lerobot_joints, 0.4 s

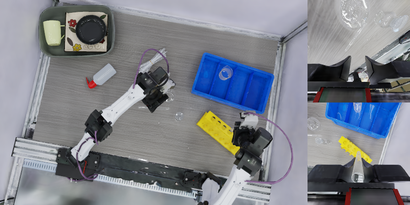R joints -24 65 69 -60 -20 -27, 253 -368 217, 61 10 -78, 17 -99 1, 18. L joints -37 132 123 -80 18 4, 303 13 99, -18 -26 -95, -63 -71 31, 48. Camera 147 -22 1526, 12 1 -99, 18 -98 1
{"right_j1.pos": -24.2, "right_j2.pos": 65.1, "right_j3.pos": 68.6, "right_j4.pos": -59.8, "right_j5.pos": -19.9, "right_j6.pos": -27.4, "right_grip.pos": 21, "left_j1.pos": -37.2, "left_j2.pos": 132.3, "left_j3.pos": 122.9, "left_j4.pos": -79.7, "left_j5.pos": 18.4, "left_j6.pos": 4.2, "left_grip.pos": 56}

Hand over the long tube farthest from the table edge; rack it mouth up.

{"right_j1.pos": -24.2, "right_j2.pos": 65.3, "right_j3.pos": 68.7, "right_j4.pos": -60.3, "right_j5.pos": -20.0, "right_j6.pos": -27.3, "right_grip.pos": 0, "left_j1.pos": -40.7, "left_j2.pos": 125.5, "left_j3.pos": 112.9, "left_j4.pos": -71.1, "left_j5.pos": 10.5, "left_j6.pos": 24.3, "left_grip.pos": 56}
